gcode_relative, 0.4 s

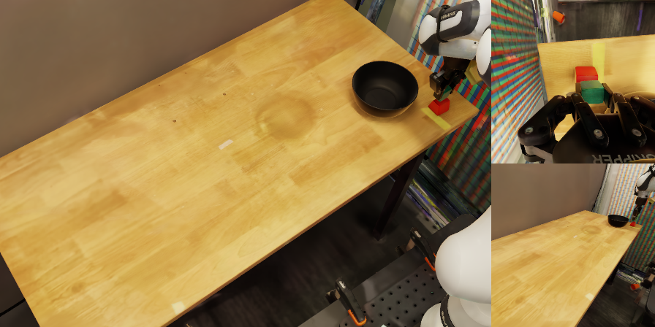R 485 -393 67, 0 1 -100, -1 100 1, 33. Camera -84 556 1181, 48 -29 -83, -52 -86 0

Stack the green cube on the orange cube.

G91 G1 X-0.2 Y0.1 Z-2.7 A0.0 B0.0 C0.0 S0.0
